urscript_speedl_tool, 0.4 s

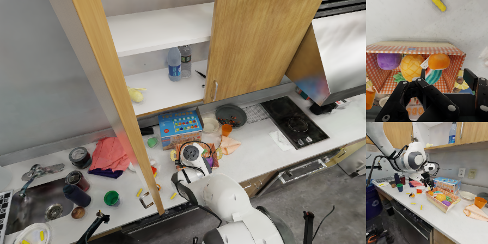R 21 1007 494, -3 94 33, -100 0 -9, 72. Camera 1174, 0 78 63, 100 0 0

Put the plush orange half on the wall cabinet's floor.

speedl(in_tool([-0.008, -0.005, 0.097, 0.00, 0.00, 0.00]), a=5)
rq_move(47)
